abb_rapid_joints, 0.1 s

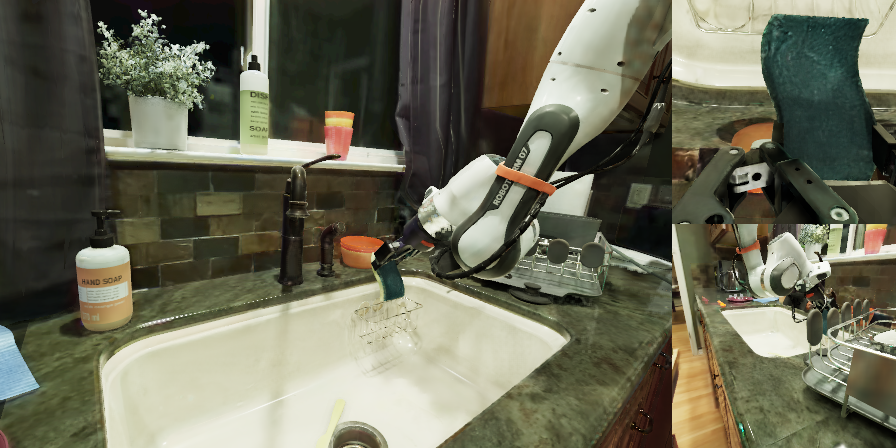R joints 17 29 -12 -131 -6 206 10, 678 86 46, 70 6 -71, -9 100 0, 62. Camera 129 602 280, 82 -55 -19, -54 -84 7
MoveAbsJ [17.3,28.6,-11.5,-131.4,-6.3,205.7,9.9], vmax, fine, tool0;
g_MoveTo 62.4;

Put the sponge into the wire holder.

MoveAbsJ [19.3,32.2,-13.1,-127.7,-3.6,207.8,10.2], vmax, fine, tool0;
g_MoveTo 23.0;
